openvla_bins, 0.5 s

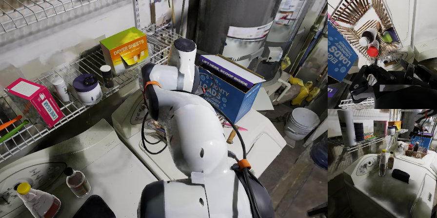R 28 -43 929, -9 44 89, -91 32 -25, 83. Camera 908, 0 -66 -75

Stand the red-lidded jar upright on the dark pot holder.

159 122 156 126 125 123 254
